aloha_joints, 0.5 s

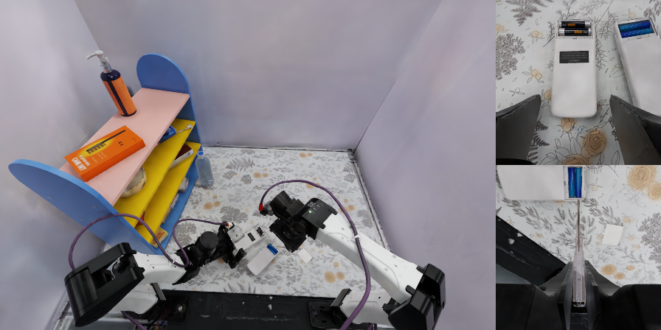R joints 45 81 72 -69 -1 -1, 174 -129 152, 15 16 -98, 72 -69 0, 12. L joints -49 82 15 42 6 2, 212 40 35, 52 -74 -43, -82 -58 0, 78. Camera -75 8 859, 64 1 -77, 4 -100 1
[-0.857, 1.433, 0.259, 0.730, 0.099, 0.037, 0.93, 0.784, 1.405, 1.257, -1.197, -0.013, -0.016, 0.14]

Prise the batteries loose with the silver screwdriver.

[-1.133, 1.277, 0.274, 0.588, -0.300, -0.134, 0.93, 0.784, 1.405, 1.257, -1.197, -0.013, -0.016, 0.00]
